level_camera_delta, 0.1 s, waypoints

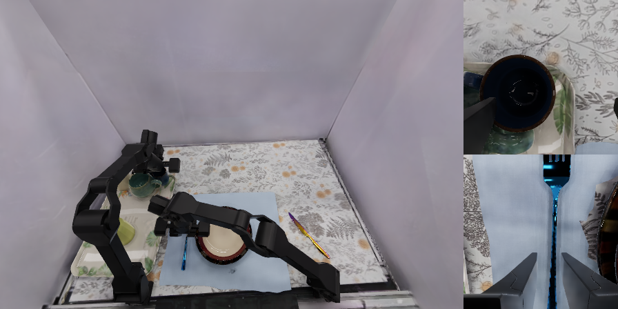R -194 733 240, -17 99 0, 99 17 3, 17. L -323 685 505, 0 93 37, 100 0 1, 86. Camera 797, -1 75 66, 100 2 0

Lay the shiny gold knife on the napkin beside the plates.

R501493500500500500501 L500500501500500500501
